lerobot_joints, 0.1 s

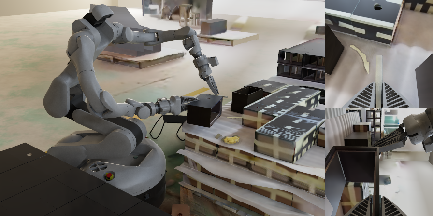R joints -11 -36 -101 -113 -42 -41 -21, 475 196 176, 68 73 -1, 1 0 100, 14. L joints 38 77 3 -105 -112 69 36, 538 422 169, 49 -1 -87, -5 -100 -1, 9. Camera 970 -1732 861, -32 88 -34, 94 34 0
{"right_j1.pos": -10.6, "right_j2.pos": -35.9, "right_j3.pos": -100.6, "right_j4.pos": -113.0, "right_j5.pos": -41.6, "right_j6.pos": -40.7, "right_j7.pos": -20.7, "right_grip.pos": 12, "left_j1.pos": 37.8, "left_j2.pos": 77.4, "left_j3.pos": 3.5, "left_j4.pos": -104.8, "left_j5.pos": -111.6, "left_j6.pos": 68.7, "left_j7.pos": 36.4, "left_grip.pos": 8}

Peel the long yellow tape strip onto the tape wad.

{"right_j1.pos": -14.1, "right_j2.pos": -40.2, "right_j3.pos": -99.0, "right_j4.pos": -118.3, "right_j5.pos": -45.2, "right_j6.pos": -44.1, "right_j7.pos": -19.7, "right_grip.pos": 0, "left_j1.pos": 29.8, "left_j2.pos": 73.6, "left_j3.pos": 10.2, "left_j4.pos": -104.7, "left_j5.pos": -116.2, "left_j6.pos": 68.2, "left_j7.pos": 44.8, "left_grip.pos": 0}
